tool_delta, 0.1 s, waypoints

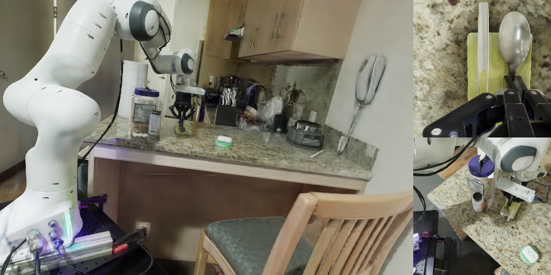R -79 287 1175, 5 98 -20, -97 1 -23, 6. Camera 319, 4 27 96, 99 -16 0

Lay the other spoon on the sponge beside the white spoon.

R503503497500500499494
